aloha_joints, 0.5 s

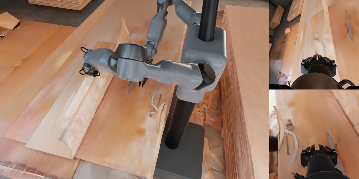R joints 44 49 -122 116 77 -19 1, 338 -113 55, 8 33 -94, 97 -24 0, 21. L joints 113 57 -64 -93 -62 10 20, 621 123 318, 47 -40 -79, -87 -4 -50, 9. Camera 93 829 1106, 20 -63 -75, -95 -30 0
[1.975, 0.986, -1.109, -1.618, -1.075, 0.177, 0.351, 0.10, 0.761, 0.862, -2.137, 2.024, 1.337, -0.327, 0.015, 0.24]

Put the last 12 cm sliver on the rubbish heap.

[1.975, 0.986, -1.109, -1.618, -1.075, 0.177, 0.351, 0.00, 0.738, 0.864, -2.100, 1.841, 1.398, -0.316, -0.080, 0.25]
